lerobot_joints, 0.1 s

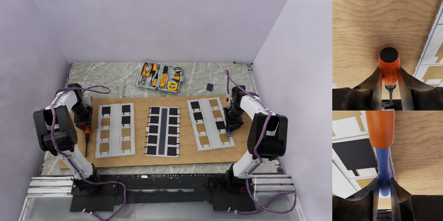R joints -5 97 61 -51 0 -3, 262 -333 42, 5 0 -100, -4 -100 0, 16. L joints 14 104 69 -55 -1 7, 274 380 37, 0 1 -100, 12 -99 -1, 23. Camera -164 10 964, 50 -2 -86, -1 -100 2
{"right_j1.pos": -5.5, "right_j2.pos": 97.2, "right_j3.pos": 61.2, "right_j4.pos": -51.4, "right_j5.pos": 0.0, "right_j6.pos": -3.3, "right_grip.pos": 18, "left_j1.pos": 14.3, "left_j2.pos": 104.2, "left_j3.pos": 68.7, "left_j4.pos": -55.2, "left_j5.pos": -0.6, "left_j6.pos": 7.1, "left_grip.pos": 26}

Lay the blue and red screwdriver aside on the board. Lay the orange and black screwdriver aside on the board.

{"right_j1.pos": -9.8, "right_j2.pos": 95.6, "right_j3.pos": 62.6, "right_j4.pos": -54.3, "right_j5.pos": 0.1, "right_j6.pos": -9.3, "right_grip.pos": 0, "left_j1.pos": 14.3, "left_j2.pos": 104.2, "left_j3.pos": 68.7, "left_j4.pos": -55.2, "left_j5.pos": -0.6, "left_j6.pos": 7.1, "left_grip.pos": 13}
